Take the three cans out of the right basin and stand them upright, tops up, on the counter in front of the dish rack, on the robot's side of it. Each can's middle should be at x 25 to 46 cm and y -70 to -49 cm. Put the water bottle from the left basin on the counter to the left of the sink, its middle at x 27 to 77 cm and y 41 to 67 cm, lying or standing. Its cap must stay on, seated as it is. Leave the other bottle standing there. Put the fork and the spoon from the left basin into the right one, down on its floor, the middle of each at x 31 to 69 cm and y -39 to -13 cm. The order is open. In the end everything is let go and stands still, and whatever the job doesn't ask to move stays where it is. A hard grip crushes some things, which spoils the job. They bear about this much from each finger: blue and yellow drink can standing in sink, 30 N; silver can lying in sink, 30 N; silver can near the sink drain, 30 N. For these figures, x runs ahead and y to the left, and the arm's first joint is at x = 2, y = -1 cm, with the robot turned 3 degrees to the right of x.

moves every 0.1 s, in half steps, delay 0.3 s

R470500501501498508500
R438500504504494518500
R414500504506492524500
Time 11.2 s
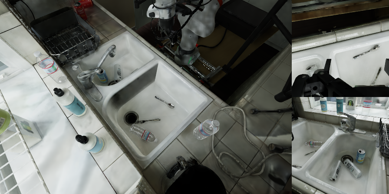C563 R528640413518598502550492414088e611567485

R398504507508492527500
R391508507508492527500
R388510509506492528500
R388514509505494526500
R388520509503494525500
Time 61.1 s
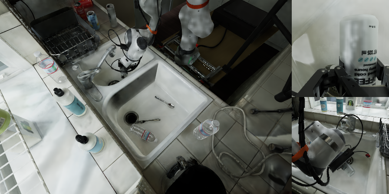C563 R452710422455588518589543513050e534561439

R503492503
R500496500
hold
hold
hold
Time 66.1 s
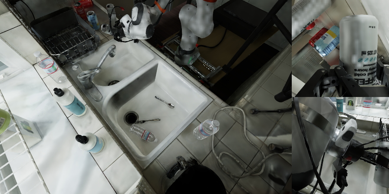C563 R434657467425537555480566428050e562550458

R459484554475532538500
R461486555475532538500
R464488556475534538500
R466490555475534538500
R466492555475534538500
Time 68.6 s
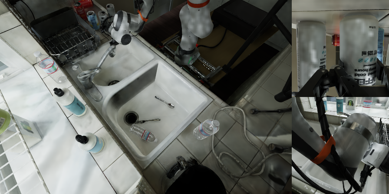C563 R417662491445526579418500443050e535559444

R499498507501502502526
R499498507501502502526
R497498503501500502524
R498500501501500502515
R499500498500500500506
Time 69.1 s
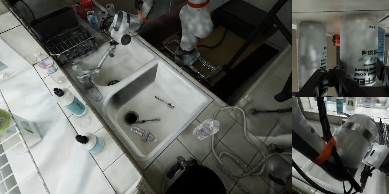C563 R417662492445525580417500444065e534559444

hold
hold
hold
hold
hold
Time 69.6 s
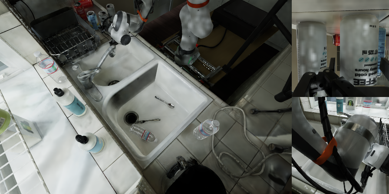C563 R417662492445525580417500444076e535559444

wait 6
R519480474
R537462450
R556454431498498501500
R576456421495500498500
R590460422494500496500
R580472444493500494500
R584482449493500494500
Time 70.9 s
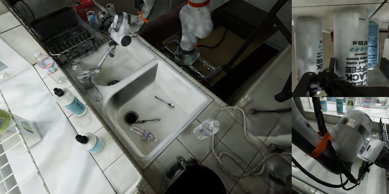C563 R420657482444524579418497443076e540557445

R589490449490500493500
R596496441489500494500
R583496449491500495500
R584496447489498496500
R587496445489498494500
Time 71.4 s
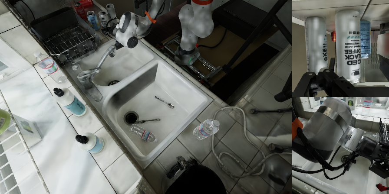C563 R430655472443528578419495442076e549553447

R593496438487498495500
R581496450489500496500
R582498448489498496500
R583502445489498494500
R587504436486498493500
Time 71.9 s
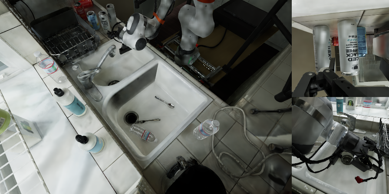C563 R441654461442533575420492441076e557551450

R575502448489498494500
R575502446489498494500
R574506445489498494500
R579510436486496493500
R568508447489496494500
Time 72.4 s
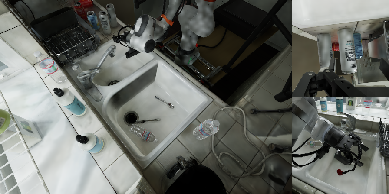C563 R452655448441539570421488440076e565550453

R567510445488496492500
R568512443488496492500
R572516432485496491500
R563514445488496492500
R562516443488496492500
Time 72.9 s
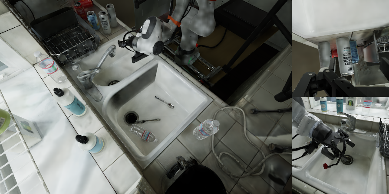C563 R461656436440545565423486438076e569550455

R561520440485496491500
R565524429482494490500
R554522440485494491500
R552524435482494490500
R551528429480494489500
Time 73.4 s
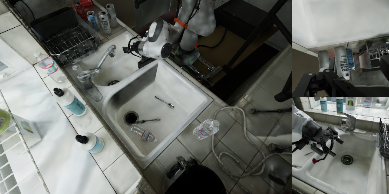C563 R468658425439551561424485437076e571550455

R553532419477492488500
R546526431481494491500
R542526428481494491510
R542530422480494489510
R543536410479494488508
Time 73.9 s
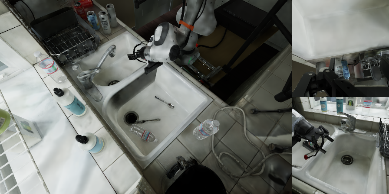C563 R476662411438559552428483433077e572550455

R536532424482496490500
R535536423483494488500
R535542416483494486500
R538544408480492485500
R533538422483496488500
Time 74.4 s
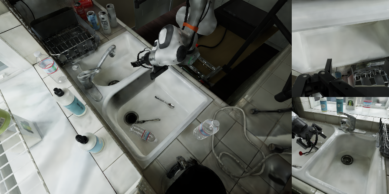C563 R481665400438566543431480431086e571550453

R532538420483494488500
R532542415483494486500
R534546406480492485500
R531538422483494488500
R530540421485494487500
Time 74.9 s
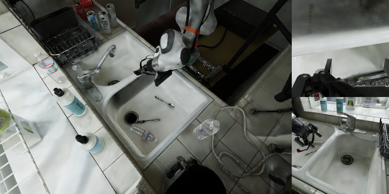C563 R486671385440574532434478428086e568550448

R532542415483494486500
R533546404481492482500
R528540421484494485500
R527540420484494485500
R527542415484492483500
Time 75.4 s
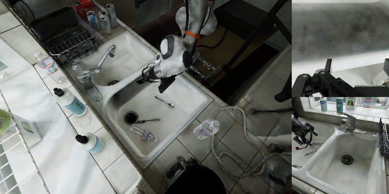C563 R490676372443579522438476425086e565551443

R530544405481488482500
R525538420486490484500
R525540419486490484500
R527540413485488482500
R529544404483486481500
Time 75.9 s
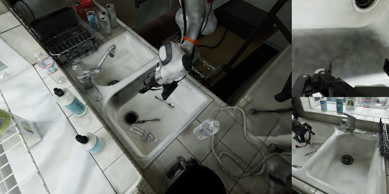C563 R494682358448585510441474424086e561552437

R523538419486488484500
R522538418488486483500
R522540413485484482500
R524542403485482481500
R519536421486486484500
